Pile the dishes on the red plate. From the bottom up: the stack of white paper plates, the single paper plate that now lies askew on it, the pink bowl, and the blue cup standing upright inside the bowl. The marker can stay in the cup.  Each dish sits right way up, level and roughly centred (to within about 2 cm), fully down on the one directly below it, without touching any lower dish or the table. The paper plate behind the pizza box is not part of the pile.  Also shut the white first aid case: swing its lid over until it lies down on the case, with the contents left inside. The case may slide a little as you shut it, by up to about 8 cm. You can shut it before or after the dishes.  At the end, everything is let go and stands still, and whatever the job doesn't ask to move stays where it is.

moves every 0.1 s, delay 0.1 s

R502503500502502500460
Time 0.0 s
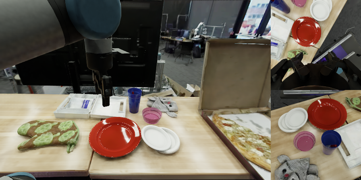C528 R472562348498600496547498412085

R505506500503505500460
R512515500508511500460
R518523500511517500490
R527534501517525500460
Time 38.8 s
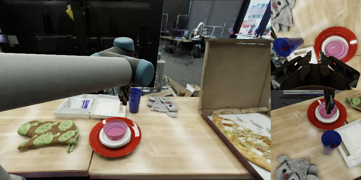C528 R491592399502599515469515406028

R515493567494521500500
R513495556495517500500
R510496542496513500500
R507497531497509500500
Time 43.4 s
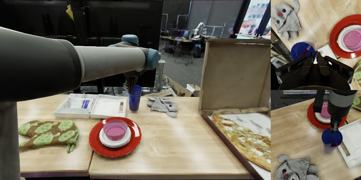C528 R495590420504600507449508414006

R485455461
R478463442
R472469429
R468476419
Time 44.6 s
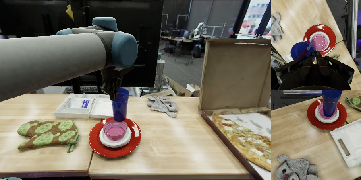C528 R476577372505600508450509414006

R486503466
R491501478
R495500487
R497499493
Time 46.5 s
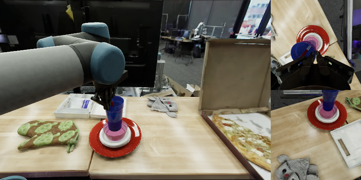C528 R472583363504600508449509414006

R500529501
R500523501
R500517501
R500514501
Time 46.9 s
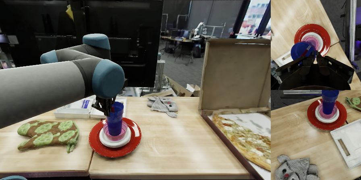C528 R472589363504600509449510414006

R500510501500500500522
R500507501500500500522
R500504501500500500522
R500503501500500500522
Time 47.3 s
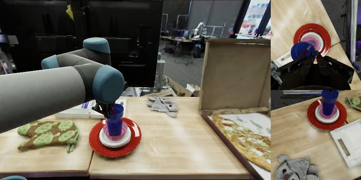C528 R472591363505600509449510414013

R500502501500500500514
hold
hold
hold
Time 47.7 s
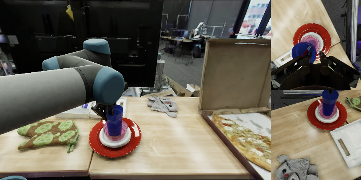C528 R472592363505599509449510414027

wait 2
R500494500
R500488499
R499480498
R499473498
R499465498500500500516
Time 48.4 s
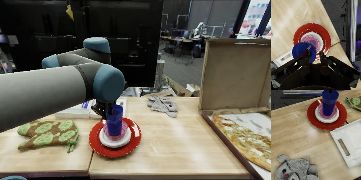C528 R472589363504600508449509414027

R500460498501500499516
R501463503500502500516
R502467507500503501516
R505476519498508505507
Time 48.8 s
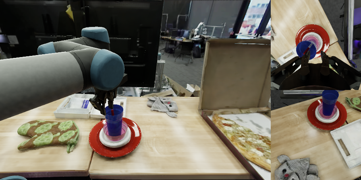C528 R472581363504600508449509415044

R507484530496512508500
R510493544494517511500
R513500555492520513500
R513507557492521514500
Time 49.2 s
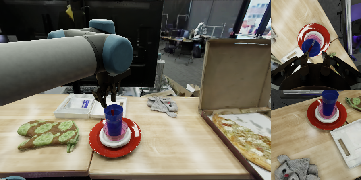C528 R474578371498600505440502420044

R513513556492521513500
R513523558491522515500
R514532561491524516500
R515544569489527518500
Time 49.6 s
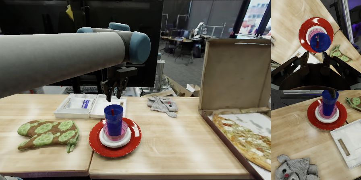C528 R477582385486599499427489433044

R517552576488530519500
R518558581488532520500
R519562584487533521500
R518562583488532521500
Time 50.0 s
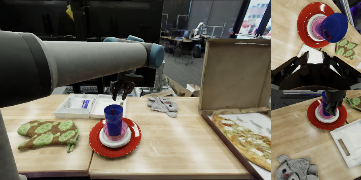C528 R481595403469595495416470455044

R518561581488531521500
R517555574489528519500
R516550567490526517500
R514541556492522514500
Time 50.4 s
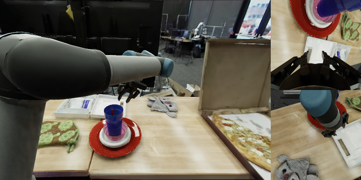C528 R484609422453588496414453480044

R513535547493518512500
R511526535495514509500
R509519526496510506500
R507511516498507504500
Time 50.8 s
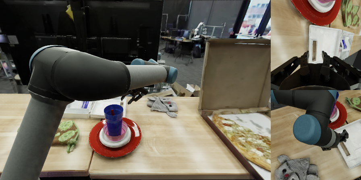C528 R487617433444583499417444495044

R505506509499504502500
R504503505
R504501502
R504500501
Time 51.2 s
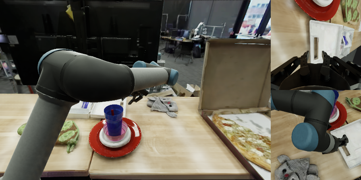C528 R487619435443582499418443498044

R504499501
R503499501
R502499500
hold
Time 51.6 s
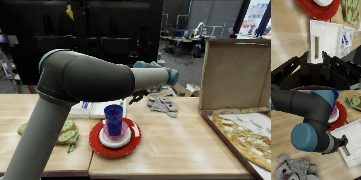C528 R488619435443582500418443498044

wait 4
R497504499
R495509499
R492515498
R489519498
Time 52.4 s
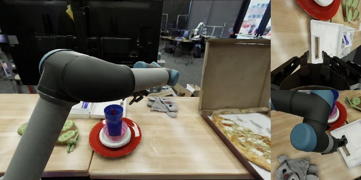C528 R488620435443582500418443498044

R487520498
R486518499
R484513499
R483508500
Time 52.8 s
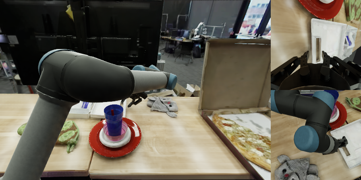C528 R485625434443582500418443499044

R483504500
R483501500
R487494500
R491487500
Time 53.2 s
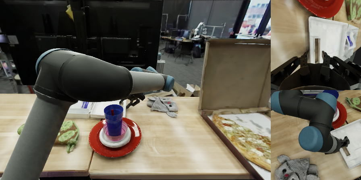C528 R482626434442582500418442499044

R494476500
R496467500
R496458500
R496452501
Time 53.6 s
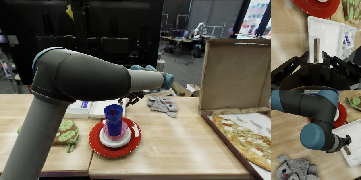C528 R481622434442582500418442499044

R493447501
R490443501
R485440500
R481437500500500499500
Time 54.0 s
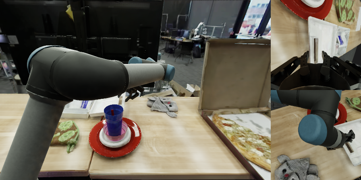C528 R480610434442582500418442499044

R474435500500500495500
R469434500500500491500
R461434500500500487500
R455435499500500485500
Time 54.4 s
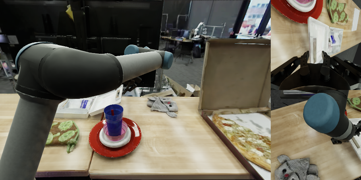C528 R475595434446584499416446499044

R449438499501500483494
R444442498501499482494
R441449498501499480489
R439455498501499477489
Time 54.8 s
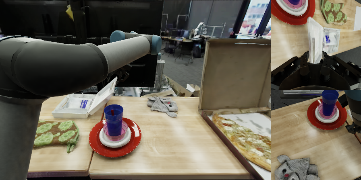C528 R463582434458591499409458499040

R435463499501500472488
R431469499502500468490
R425476499502500462493
R420482498502500458495
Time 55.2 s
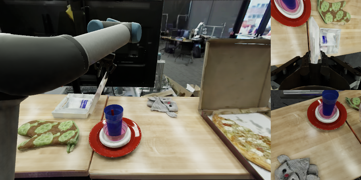C528 R448574434480598499402480499030

R416489498502500453500
R414495498502499450500
R414503498503499450500
R414510499503499451500
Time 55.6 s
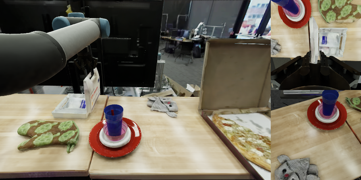C528 R428573433519598498402519499028

R420518499503499456500
R425524500502499461500
R430533500502499465500
R433540500501499467500
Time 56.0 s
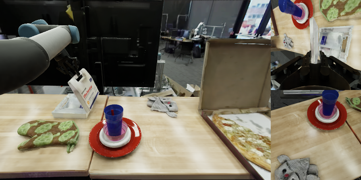C528 R410577433553585500415553499028

R440544500501499471500
R446546499501499475500
R453549499501499481500
R458552499501499486500
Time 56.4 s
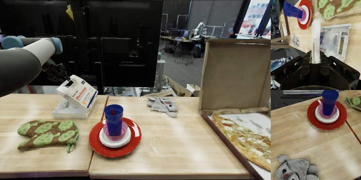C528 R396588433571571500429571499028

R464553499501499491500
R469553500500499493500
R475550500500499495500
R479548499500499496500
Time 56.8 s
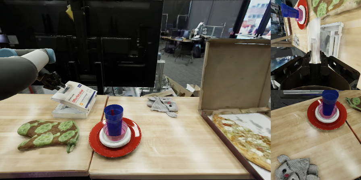C528 R388600433576565501435576500028

R484543499500499496500
R487540499500500497500
R490533499
R493527499
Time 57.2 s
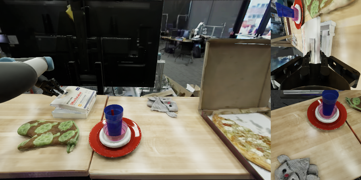C528 R385610433578563501437578500028

R495519499
R496513499
R497508499
R497505499
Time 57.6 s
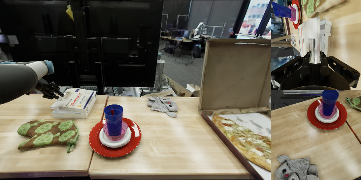C528 R384614433578563501437578500028

R498503499
R499502499
hold
hold
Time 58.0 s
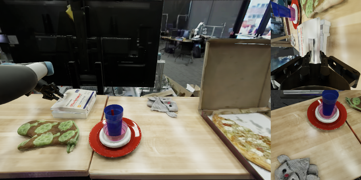C528 R383615433578562501438578500028

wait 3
R496498500
R492498500
R487498500
R482499500
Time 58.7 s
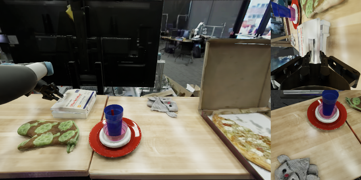C528 R382615433578562501438578499028

R480498500
R478496500
R476486500
R474476500
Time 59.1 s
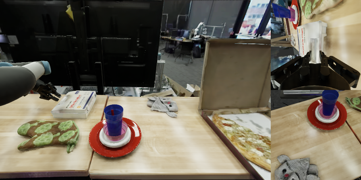C528 R378614433578562501438578499028

R474463500500500499540
R474453500500500499540
R478451500500500500540
R482452500500500500540
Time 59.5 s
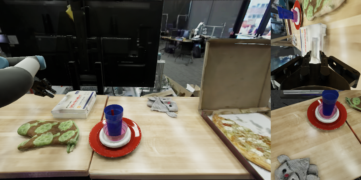C528 R372605433579562501438579499039

R487461500500500500540
R491470499500500500531
R494480499500500500517
R496488499500500500517
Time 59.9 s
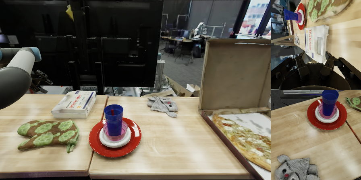C528 R369596433579561501439579499076

R498494500500500500509
R498497500
hold
hold
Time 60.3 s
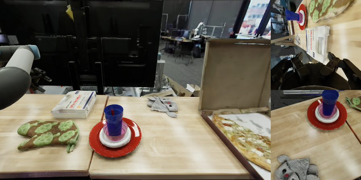C528 R369595433579561501439579499085

hold
hold
hold
hold
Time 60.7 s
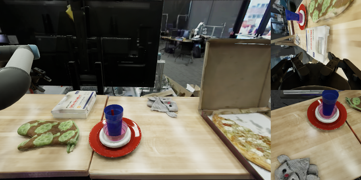C528 R368595433579561501439579499085

hold
hold
hold
hold
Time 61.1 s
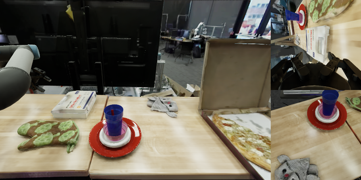C528 R368595433579561501439579499085

hold
hold
hold
hold
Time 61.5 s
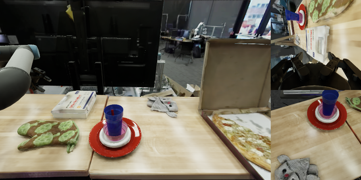C528 R368595433579561501439579499085

hold
hold
hold
hold
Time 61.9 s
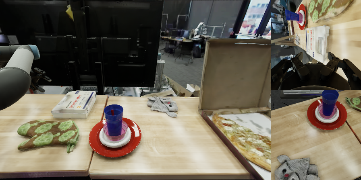C528 R368595433579561501439579499085

done
